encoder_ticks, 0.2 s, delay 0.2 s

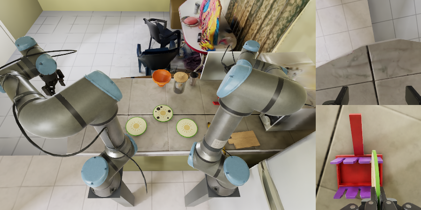R joints 62 -75 102 -118 -92 221, 555 -454 145, 0 0 -100, 93 36 0, 6. L joints -42 -92 -102 -78 90 -33, 430 581 242, 0 0 -100, 99 -17 0, 79. Camera -191 47 997, 57 -2 -82, -1 -100 1
2753,1194,3214,704,1005,4564,6,1567,997,892,1166,3072,1677,79

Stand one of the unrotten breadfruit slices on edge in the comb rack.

2753,1198,3219,696,1005,4564,5,1567,997,892,1166,3072,1677,80
